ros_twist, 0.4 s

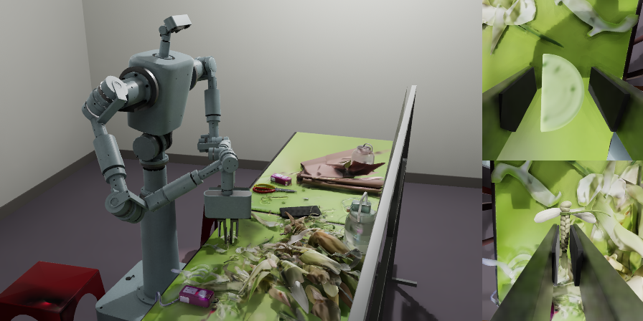R 433 -348 76, 0 1 -100, 96 29 1, 11. L 376 -211 16, 15 -48 -87, -95 -30 -1, 59. Camera 966 -1674 887, -32 88 -34, 94 34 0

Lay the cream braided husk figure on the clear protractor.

right_twist: {linear: {x: 0.000, y: 0.000, z: 0.000}, angular: {x: 0.00, y: 0.00, z: 0.00}}
right_gripper: {position: 0.009}
left_twist: {linear: {x: 0.002, y: 0.006, z: 0.024}, angular: {x: 0.01, y: 0.00, z: 0.00}}
left_gripper: {position: 0.064}
